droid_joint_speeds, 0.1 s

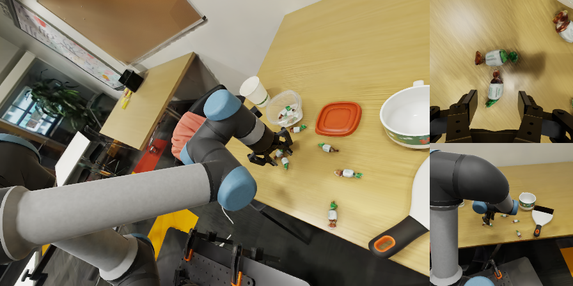R joints -216 -67 119 -142 -90 -75, 491 -194 48, 0 0 -100, 63 -78 0, 45. Camera 241 -516 585, 36 71 -60, 27 -70 -67

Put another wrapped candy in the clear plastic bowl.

[-0.02, 0.12, 0.04, -0.16, 0.00, -0.02, 0.47]
